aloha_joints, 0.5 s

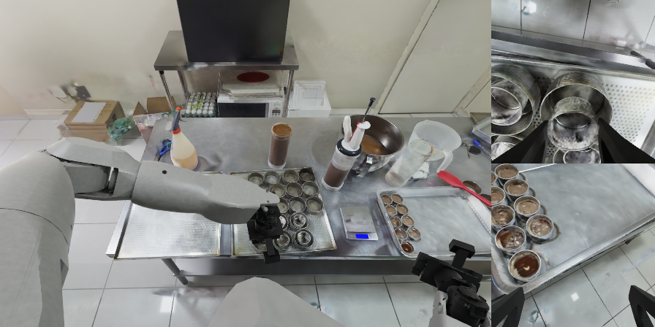R joints 6 -9 1 98 0 -41 0, 593 -280 99, 77 -7 -63, 3 -99 15, 89. L joints 43 54 -85 -105 -34 9 66, 410 195 53, 1 0 -100, -67 75 -1, 41. Torso joints -46. Base. Head 31 51. Camera 121 81 825, 53 33 -78, 53 -85 0
[0.750, 0.946, -1.476, -1.838, -0.593, 0.156, 1.150, 0.45, 0.104, -0.156, 0.016, 1.711, 0.001, -0.724, 0.003, 0.99, -0.046, 0.000, 0.000, 0.000, 0.548, 0.896]

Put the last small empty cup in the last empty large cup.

[0.737, 0.929, -1.484, -1.805, -0.602, 0.149, 1.129, 0.60, 0.104, -0.156, 0.016, 1.711, 0.001, -0.724, 0.003, 0.99, -0.046, 0.000, 0.000, 0.000, 0.547, 0.893]
